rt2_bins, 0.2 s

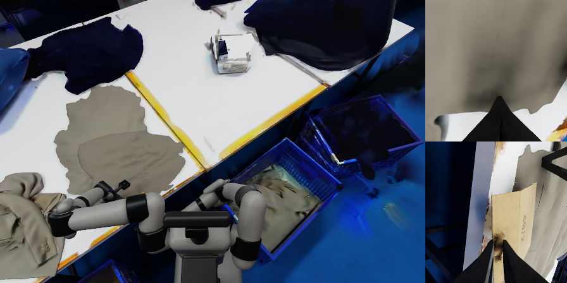R 199 297 37, 48 60 -64, 40 50 77, 9. L 238 456 22, 1 -1 -100, -59 -81 0, 0. Camera -172 -41 1220, 55 -1 -83, -3 -100 -1

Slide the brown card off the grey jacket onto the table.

0 128 128 137 128 128 128 255 128 128 128 128 128 128 255
